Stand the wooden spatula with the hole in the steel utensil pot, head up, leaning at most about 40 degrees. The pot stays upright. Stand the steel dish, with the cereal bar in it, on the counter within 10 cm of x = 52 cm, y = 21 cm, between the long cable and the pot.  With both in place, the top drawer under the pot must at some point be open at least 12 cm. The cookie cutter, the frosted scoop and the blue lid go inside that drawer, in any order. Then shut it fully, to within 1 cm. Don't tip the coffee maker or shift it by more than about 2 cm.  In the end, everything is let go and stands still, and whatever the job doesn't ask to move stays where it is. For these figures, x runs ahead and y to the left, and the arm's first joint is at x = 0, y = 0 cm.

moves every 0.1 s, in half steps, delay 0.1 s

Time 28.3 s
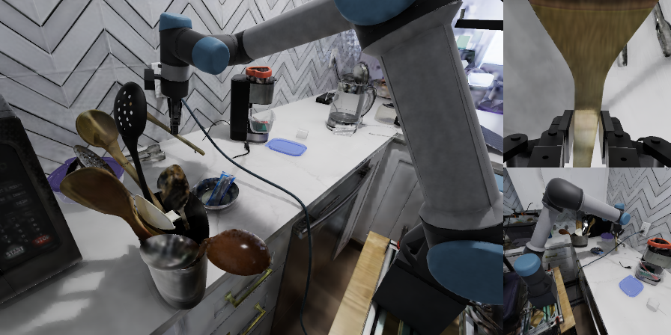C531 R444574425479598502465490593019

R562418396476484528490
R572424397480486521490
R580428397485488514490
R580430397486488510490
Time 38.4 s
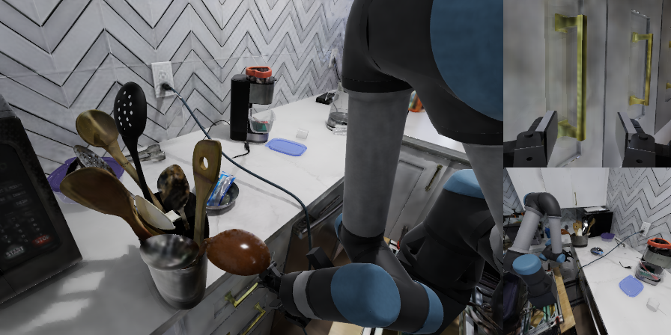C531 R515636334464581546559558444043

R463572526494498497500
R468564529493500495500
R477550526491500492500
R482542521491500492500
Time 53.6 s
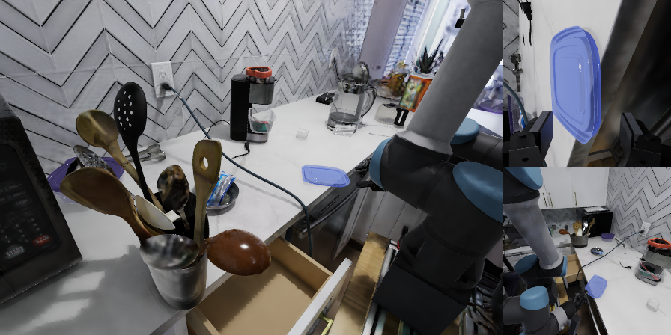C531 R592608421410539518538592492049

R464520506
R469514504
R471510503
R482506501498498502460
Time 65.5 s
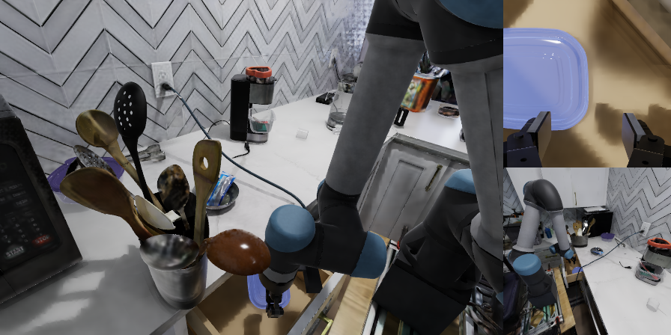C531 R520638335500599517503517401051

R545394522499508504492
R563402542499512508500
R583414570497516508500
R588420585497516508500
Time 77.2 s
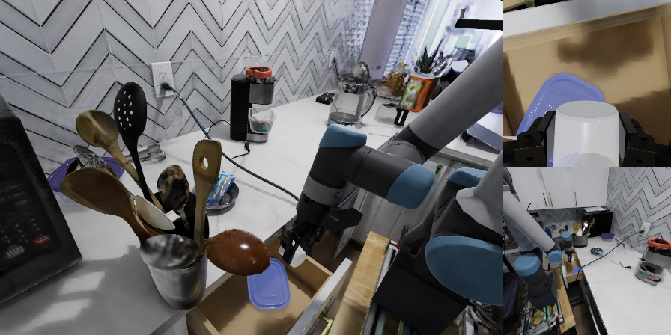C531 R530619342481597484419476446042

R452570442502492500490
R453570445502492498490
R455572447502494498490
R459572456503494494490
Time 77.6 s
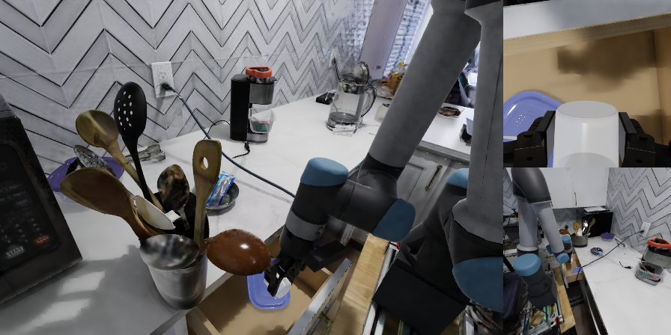C531 R522632331483597484422477442042

R463576461504496491490
R469576472503496486490
R474578477501498484490
R482566487501500486490
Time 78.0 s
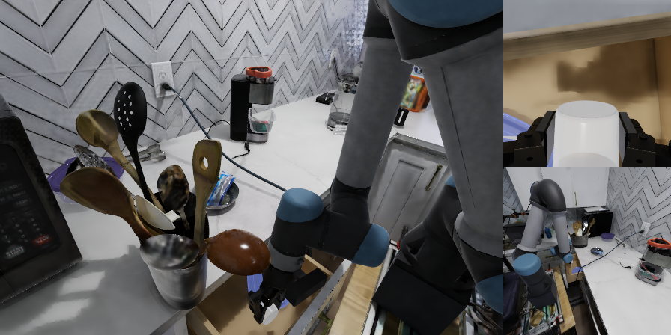C531 R516645325490598485422483440042

R485558491500500488490
R491540496501500494490
R492532497
R496516497500500498519
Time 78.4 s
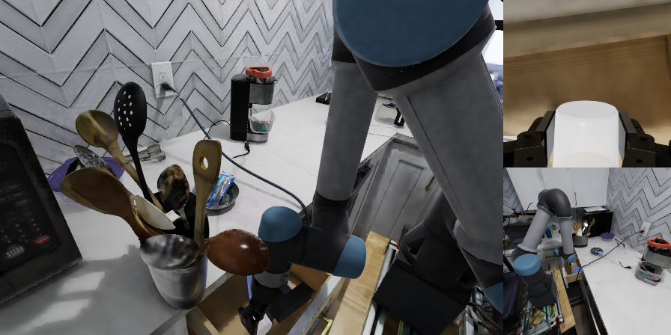C531 R515654324495599485421488440042

R496508499500500498519
R498502502500500500519
R496500501500500502514
hold
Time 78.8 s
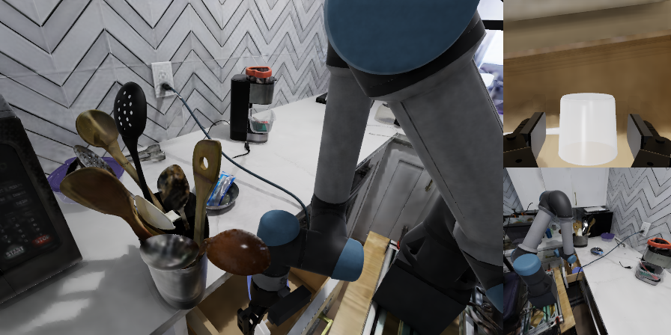C531 R514655324496599485421488440061

hold
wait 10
R502490502502500502500
R504480503
R509454508500500510500
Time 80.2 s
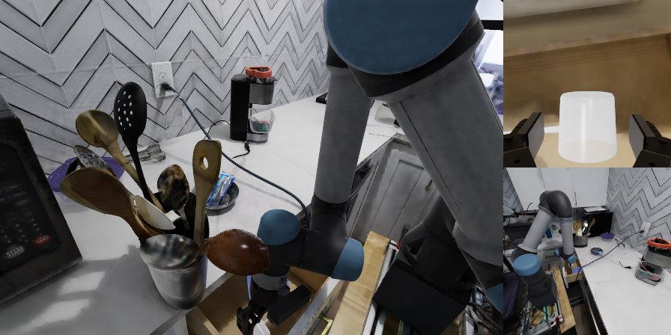C531 R514653324495599486421487440061

R512434510499500514500
R520406524501494516500
R522392535503490515500
R528384558507480507500
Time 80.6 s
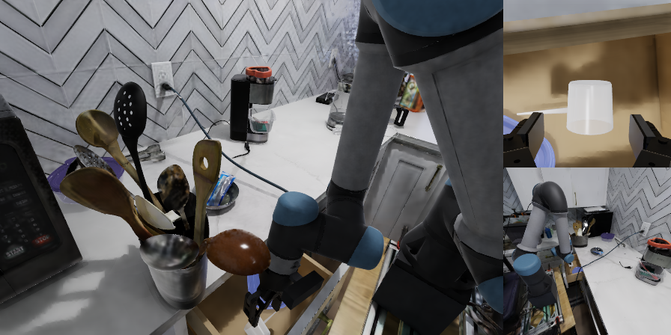C531 R517639328487598486424481438061

R529384575512474500500
R528386591515464495500
R525386596515462495500
R518390603511460494500
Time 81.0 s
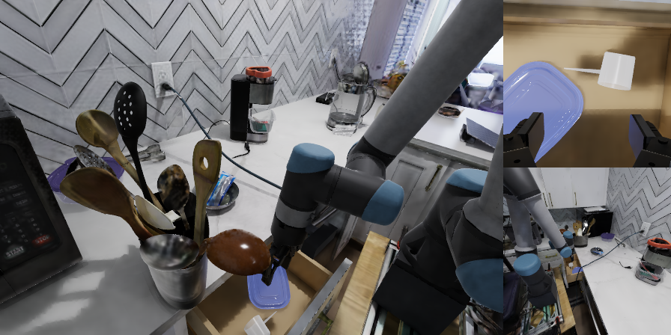C531 R522618343490599491438487423061

R513390606511460496500
R508394611509456498500
R506398613506454499500
R499402616504452501493
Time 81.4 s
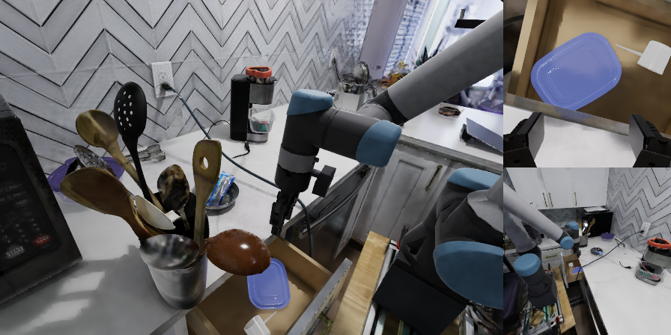C531 R524599363495600494461492408061

R497404617504452501493
R497404617504450501490
R497404617504450501500
R497404615504450501494
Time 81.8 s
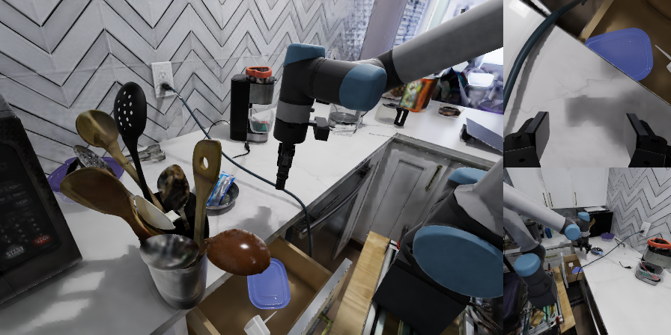C531 R523582384496600494492494401051

R497406615504450501500
R497406617502450500495
R497408617502450500500
R497408617502450498495
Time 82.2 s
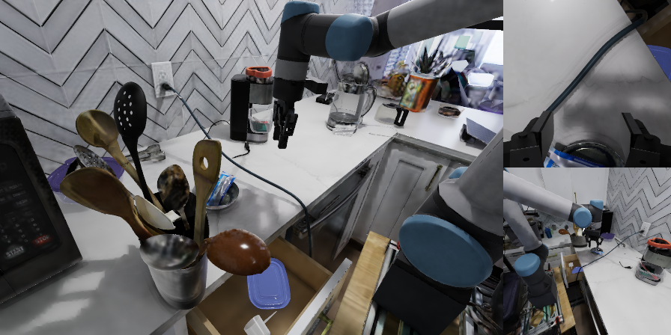C531 R522565406497600495523496403046

R499410618504450499500
R498416620502450498500
R497420624502450500500
R497426628502450500500
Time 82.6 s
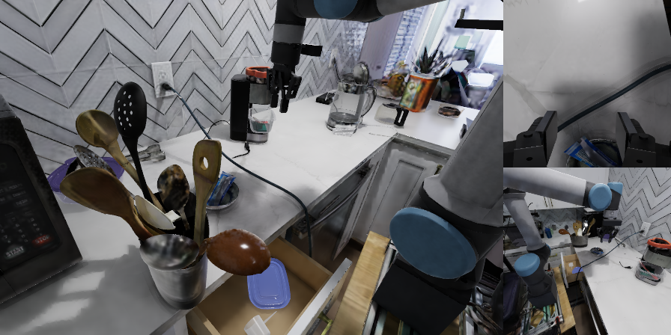C531 R521549428499600496553497415043

R498430632502450500500
R500438634502450498495
R499442636502448498495
R499448638502448500500
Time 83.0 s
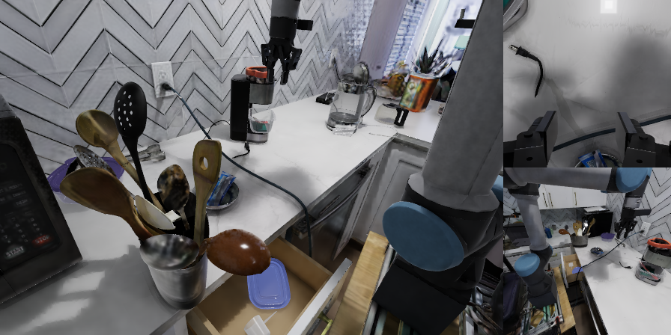C531 R521536452500600498577499436038

R499452640502448500500
R500462634502452500500
R501466628502454498500
R501474604502464498500
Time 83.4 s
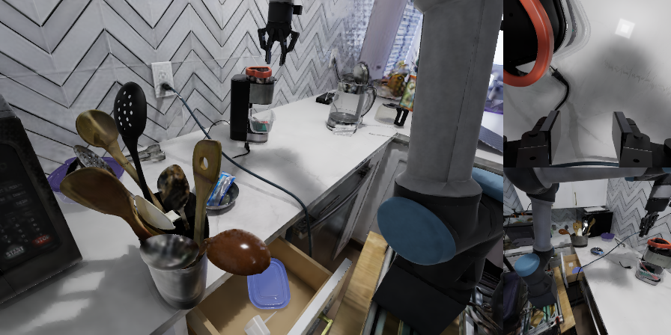C531 R520528477500600499593500463038

R500480586500470498500
R500488555500480500500
R501492539500486500500
R501498514
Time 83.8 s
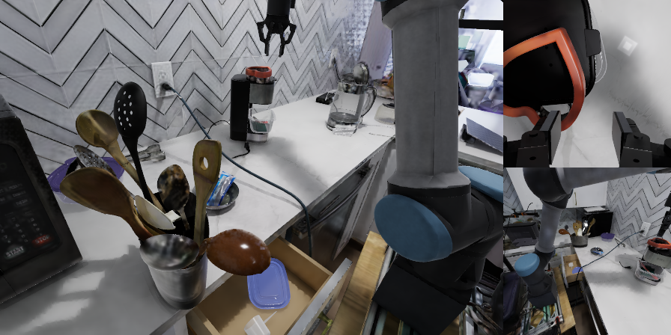C531 R520525489500600500598500478038

R501500506
hold
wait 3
R498506498500506500500
R497512495500512500500
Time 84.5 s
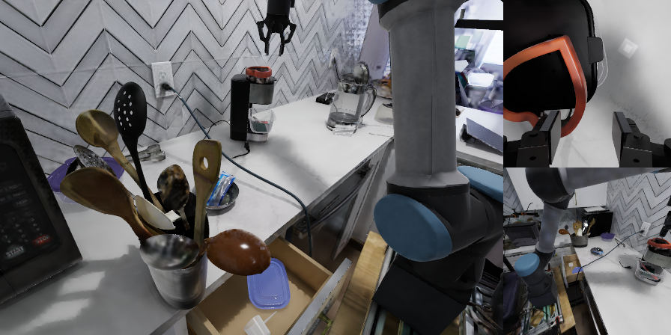C531 R520525490500600500598500478038

R492526490500530498500
R486534485502542498500
R485544483502548498500
R485546483502546498500
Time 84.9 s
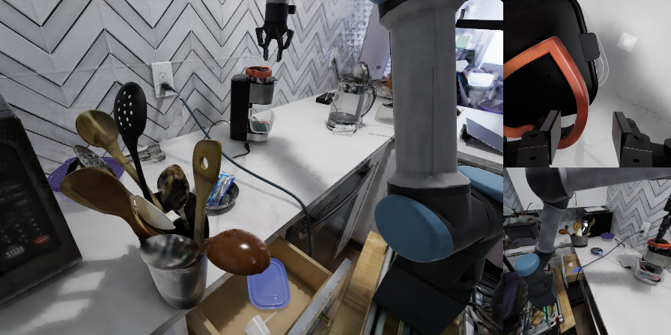C531 R519532489501600501590499456038

R488550486502530498500
R492548488502516498500
R497540493
R497528495
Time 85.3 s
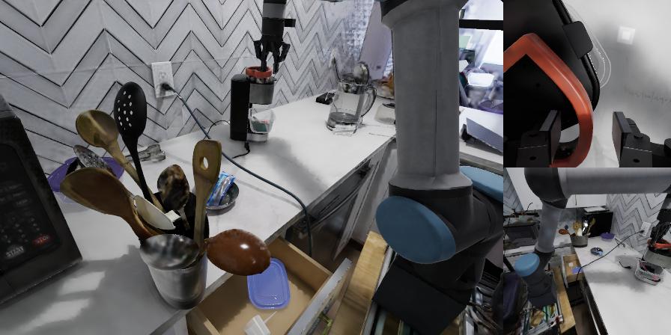C531 R518541488502600501583499444038

R497514495500500502462
R497504495500500500462
R497498495500500500463
R499498496500500500477
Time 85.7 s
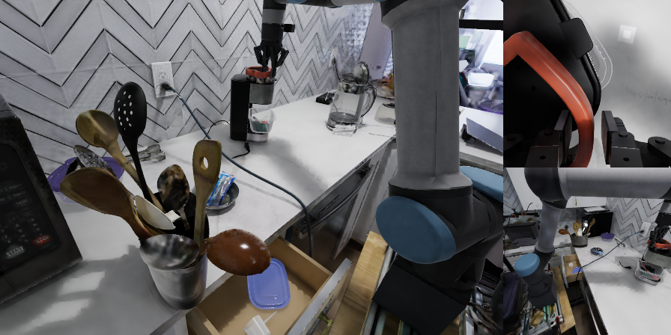C531 R518543488502600501583499444012

R499500496500500500488
R499498496500500500488
R498498498500500500488
hold
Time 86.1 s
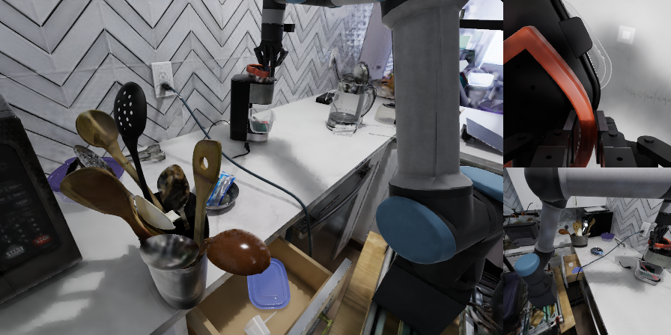C531 R517543487502600501583499444012

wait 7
R503488496
R503478492
R511462474502502500490
R516454458502506500490
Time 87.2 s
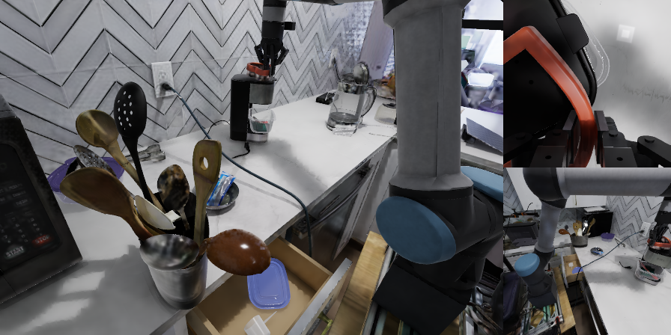C531 R518540485502600501582499443012

R520464426504512503490
R519484406504518503490
R523506376503524505490
R523514364504528503490
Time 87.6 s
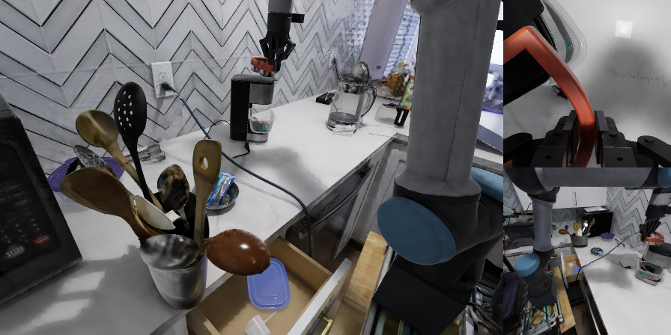C531 R522536469501600503576501435012

R525528354501532504490
R525536356502532502490
R524548358499532504490
R522554360500530502490
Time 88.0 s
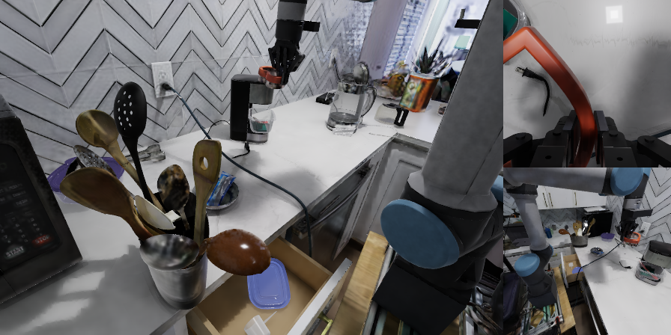C531 R526542443499600504562503421012

R521564364498532502490
R521574366496532501490
R520582371493532503490
R517588375491530502490
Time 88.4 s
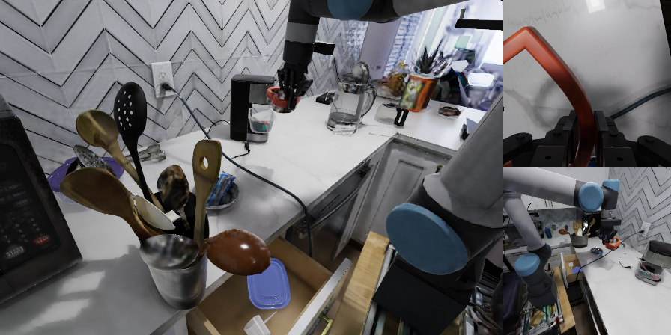C531 R530555418498600501545502411012

R517590377492530501490
R517592377492530501490
R517592377492530501490
R516592379491530502490
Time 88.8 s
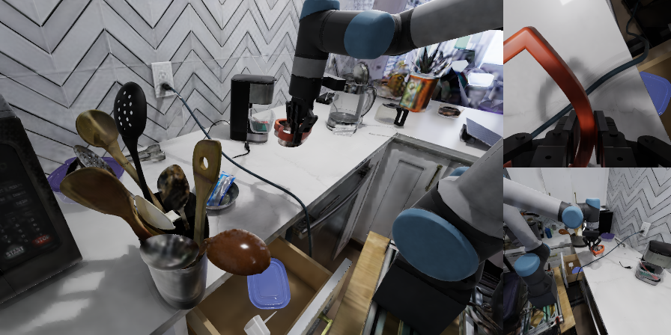C531 R533571395497600496527497404012

R517592377491532502490
R519592377491532502490
R517592377492530501490
R517592377492530501490
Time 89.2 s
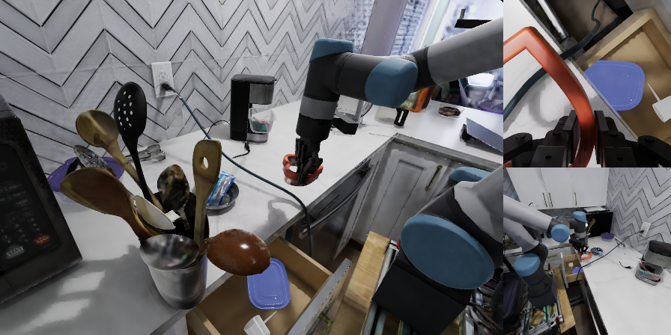C531 R536587373495600492507492401012

R516590381492528501490
R518588383491528502490
R514574403492524501490
R513562417494520501490
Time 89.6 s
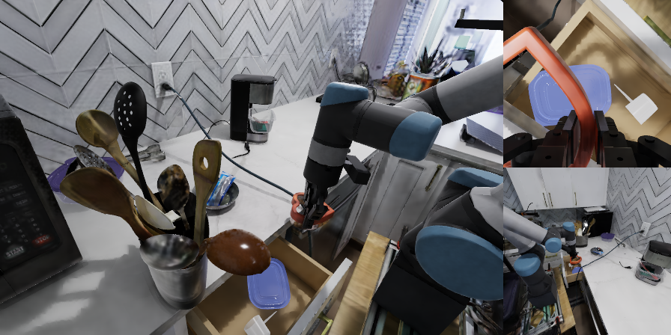C531 R539603352492599488490488401012

R510540447496512499490
R509530463496508499490
R503514484
R503510492
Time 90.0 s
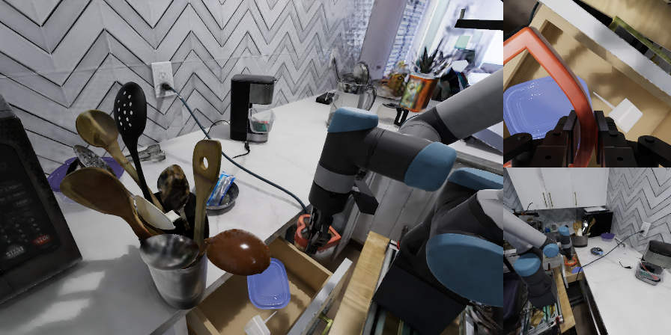C531 R540608345491599487484485402012

R502504498
R502504498
hold
hold
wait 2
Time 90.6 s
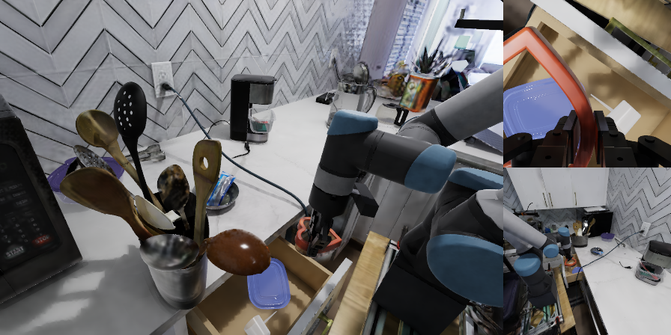C531 R540609344491599486484485402012

hold
R496510499
R494518501502500502490
R486542499504498503490
R480560498507496505490
R474576497508494503490
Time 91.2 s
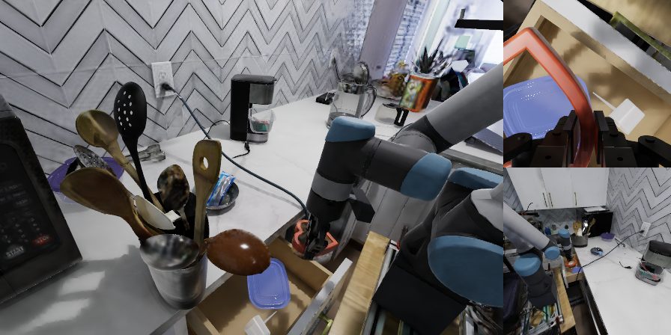C531 R538615344489599489485487402012

R472578497507494505490
R474582499506494503490
R476584500506494503490
R479584504504496501490
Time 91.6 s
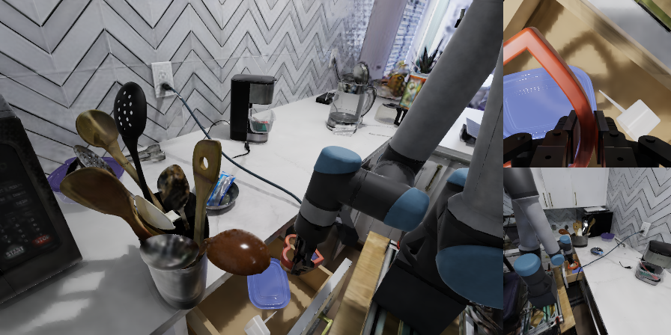C531 R533630344487599492489491401012

R478584508504498501490
R484582511
R485580514502498498490
R490570512
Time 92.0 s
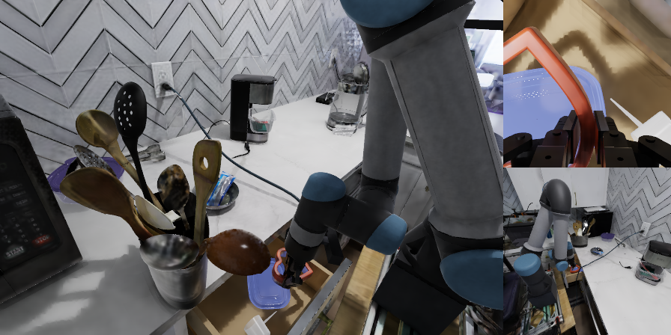C531 R530645346487599494490492401012

R489560514
R494542511
R494530509
R495514505502500500522
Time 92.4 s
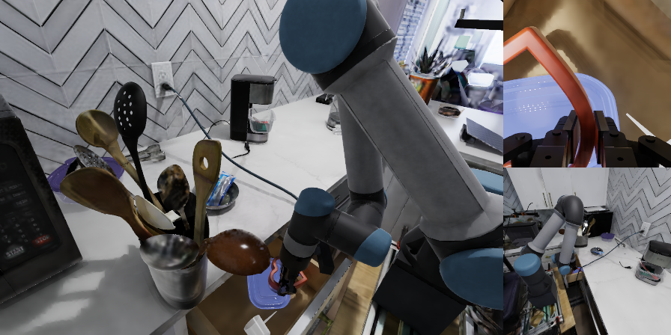C531 R529653347488599494491493401012

R495508503502500500522
R497502504502500500522
R497502504500500500513
R497500504
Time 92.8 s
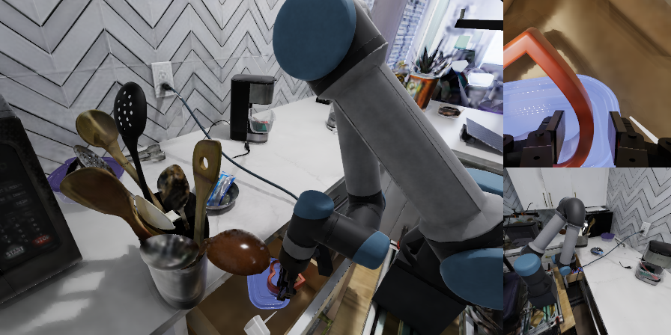C531 R529654347488599494491493401034

hold
hold
hold
hold
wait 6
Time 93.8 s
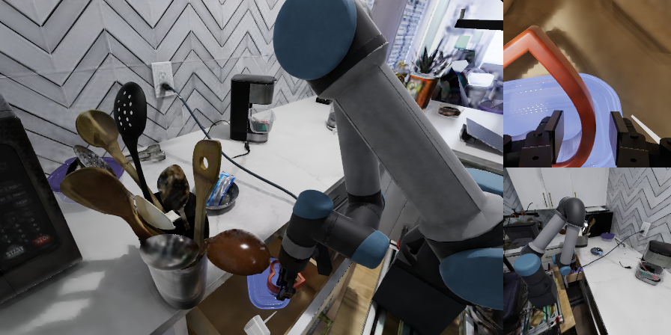C531 R529654348488599494491493401034

hold
R500490498
R503482496
R506456491
R509438485500500502500
R509414473503496505500
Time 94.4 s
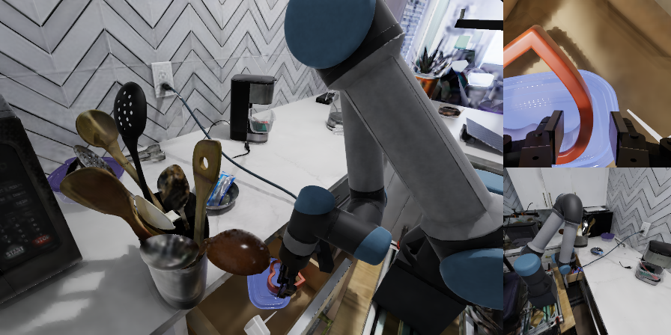C531 R529648347487599494490493401034

R509406463505492507500
R503404440514482511500
R496410424519476516500
R491420405529464520500
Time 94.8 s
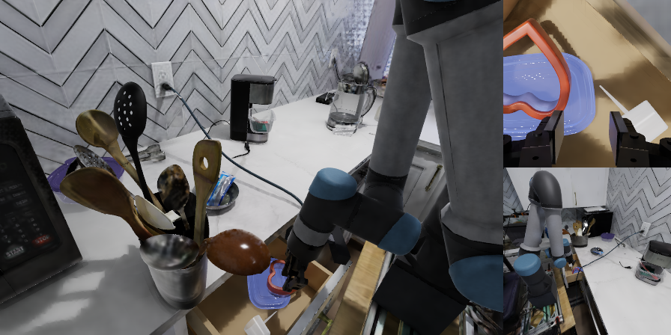C531 R529631338481598501500501400034

R492426399531460520500
R504450393536454517500
R515470395536454515500
R529498398537452511493
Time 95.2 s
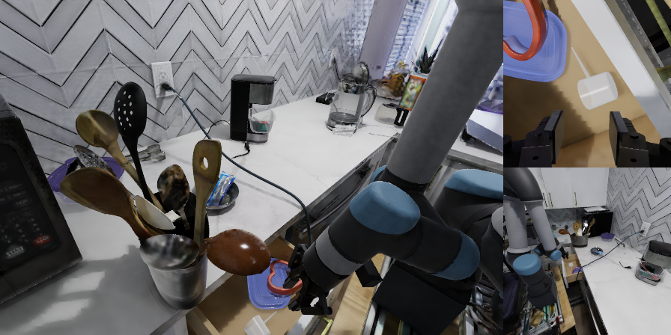C531 R528620320467593514525523406034

R539512399537452509493
R537530409535456507490
R529536420535460507500
R509554441532468504500
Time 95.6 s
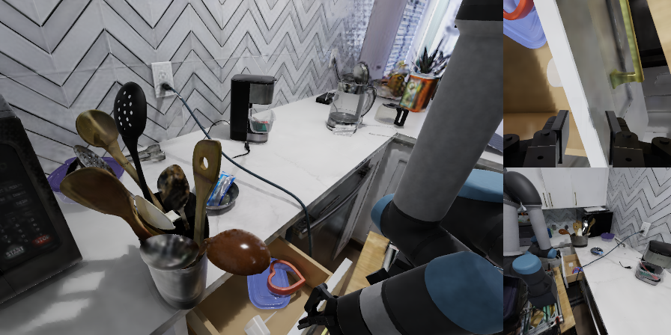C531 R534623303457587524547545424023

R496566455532474504500
R487572471528480503500
R486568477524484504500
R490550486516488503500
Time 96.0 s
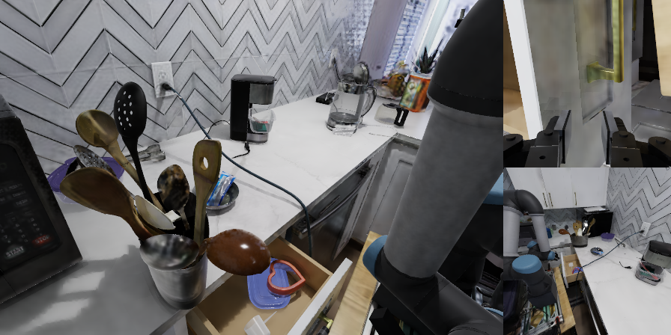C531 R532635297450580533556558441023

R496536491512492502500
R501516496506496501500
R503510496
R504504499
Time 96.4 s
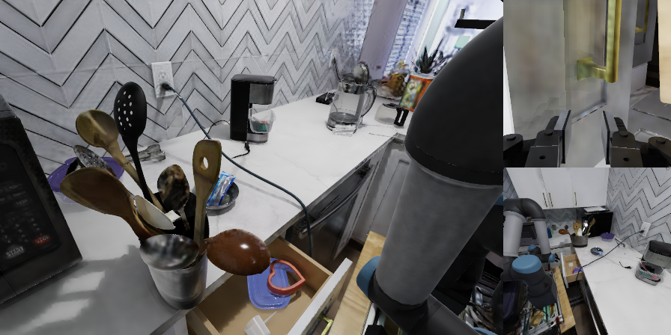C531 R531638296448578535556562445023

R504504499
R504504501
R504506501
R502504500
hold
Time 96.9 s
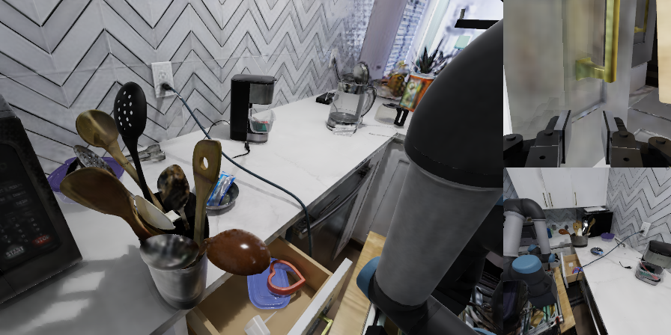C531 R531639296448578535557562446023

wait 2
R495500503
R490500508
R482500519
R475500524
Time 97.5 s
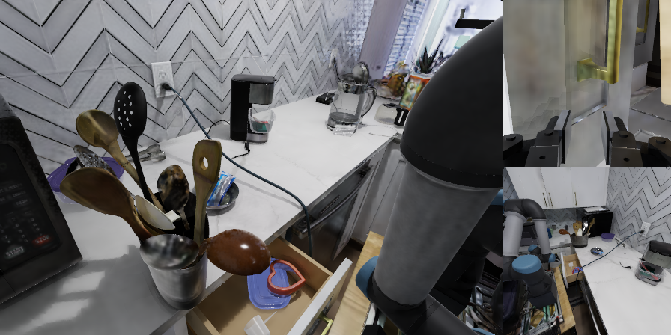C531 R530639297448578535557562446023

R463502536504502501500
R455502545508504501500
R447504553511504504500
R445502555513504506500
